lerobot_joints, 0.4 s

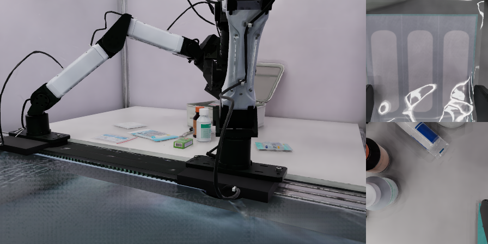R joints 23 58 45 -26 0 0, 275 -189 181, 71 31 -63, 40 -92 0, 86. L joints -43 142 124 -20 -14 -10, 503 -108 114, 74 -35 -58, -43 -90 0, 74. Camera -570 -490 237, 87 46 -19, 47 -88 0
{"right_j1.pos": 23.1, "right_j2.pos": 57.9, "right_j3.pos": 44.7, "right_j4.pos": -26.3, "right_j5.pos": -0.4, "right_j6.pos": 0.4, "right_grip.pos": 100, "left_j1.pos": -42.6, "left_j2.pos": 141.6, "left_j3.pos": 124.3, "left_j4.pos": -20.2, "left_j5.pos": -14.1, "left_j6.pos": -10.4, "left_grip.pos": 86}

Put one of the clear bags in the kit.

{"right_j1.pos": 23.1, "right_j2.pos": 57.9, "right_j3.pos": 44.7, "right_j4.pos": -26.3, "right_j5.pos": -0.4, "right_j6.pos": 0.4, "right_grip.pos": 100, "left_j1.pos": -44.4, "left_j2.pos": 148.3, "left_j3.pos": 126.1, "left_j4.pos": -16.5, "left_j5.pos": -21.3, "left_j6.pos": -15.4, "left_grip.pos": 40}
